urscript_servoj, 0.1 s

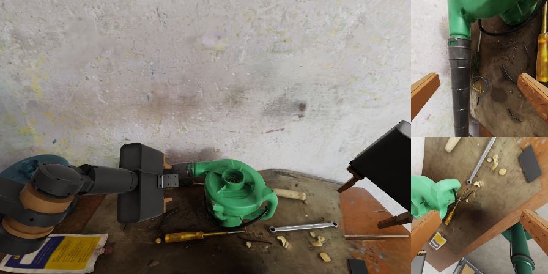R joints 65 49 145 118 100 -52 -59, 500 -291 262, 26 22 -94, -72 -60 -34, 72. L joints -69 78 40 -120 -54 43 -38, 618 98 196, 65 -29 -70, -75 -6 -66, 72. Base. Head 0 33. Camera 265 1 564, 84 0 -55, 0 -100 0
servoj([1.1430, 0.8613, 2.5278, 2.0645, 1.7486, -0.9158, -1.0382]) # right
rq_move(0) # right
servoj([-1.2085, 1.3697, 0.6957, -2.1000, -0.9388, 0.7455, -0.6635]) # left
rq_move(0) # left
set_base([0.000, 0.000, 0.0000])
set_head([0.0003, 0.5726])

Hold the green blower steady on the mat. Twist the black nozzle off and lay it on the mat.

set_base([0.010, -0.001, 0.0000])
